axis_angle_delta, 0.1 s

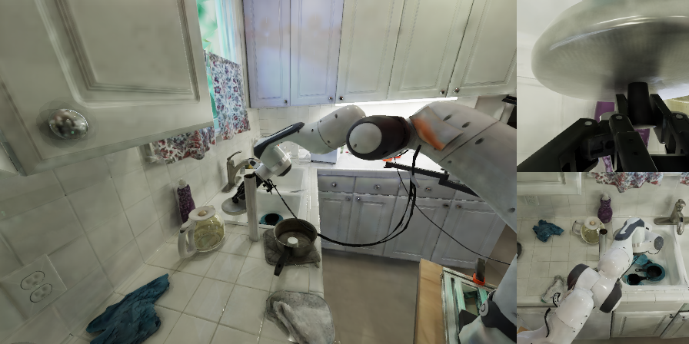R 846 -23 95, 45 63 -63, -81 58 0, 23. Camera 233 477 530, 62 -69 -36, -76 -65 -6

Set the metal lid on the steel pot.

position: -4.8 -1.4 1.8; rotation: 0.14 -0.30 0.94 2.7; gripper: 0.0
